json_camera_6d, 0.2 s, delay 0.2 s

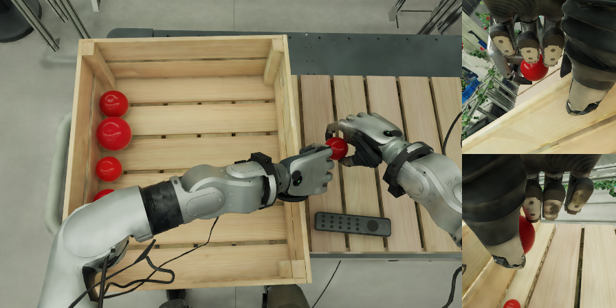R 181 -6 610, -28 39 88, 34 89 -28, 33, tips -7 -81 135, -10 -130 139, 3 -89 86, 15 -87 85, 32 -94 83. L 116 27 601, 2 -13 99, 100 0 -2, 36, tips -1 77 134, -1 127 137, 9 87 86, 22 90 85, 38 96 78. Camera 986, 3 -30 -95
{"right": {"position": [0.181, -0.006, 0.610], "rotation": [0.896, -0.224, 0.383, 0.345, 0.895, -0.283], "gripper": 0.033, "thumb": [-0.007, -0.081, 0.135], "index": [-0.010, -0.130, 0.139], "middle": [0.003, -0.089, 0.086], "ring": [0.015, -0.087, 0.085], "little": [0.032, -0.094, 0.083]}, "left": {"position": [0.116, 0.027, 0.601], "rotation": [-0.006, -0.992, -0.130, 1.000, -0.004, -0.017], "gripper": 0.036, "thumb": [-0.001, 0.077, 0.134], "index": [-0.001, 0.127, 0.137], "middle": [0.009, 0.087, 0.086], "ring": [0.022, 0.090, 0.085], "little": [0.038, 0.096, 0.078]}}

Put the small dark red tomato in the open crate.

{"right": {"position": [0.181, -0.006, 0.610], "rotation": [0.897, -0.224, 0.382, 0.344, 0.895, -0.283], "gripper": 0.025, "thumb": [-0.007, -0.080, 0.135], "index": [-0.010, -0.130, 0.139], "middle": [0.003, -0.089, 0.086], "ring": [0.015, -0.088, 0.085], "little": [0.032, -0.094, 0.083]}, "left": {"position": [0.105, 0.031, 0.614], "rotation": [0.023, -0.991, -0.132, 0.999, 0.016, 0.049], "gripper": 0.041, "thumb": [-0.001, 0.077, 0.134], "index": [-0.002, 0.129, 0.137], "middle": [0.009, 0.087, 0.086], "ring": [0.022, 0.090, 0.085], "little": [0.038, 0.096, 0.078]}}
